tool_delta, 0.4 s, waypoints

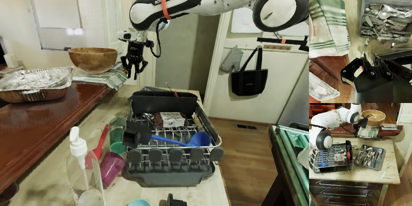R -100 243 773, -13 99 -1, 95 13 -28, 27. Camera 452, 2 45 89, 100 -4 0

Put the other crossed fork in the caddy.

R488499618507450539500
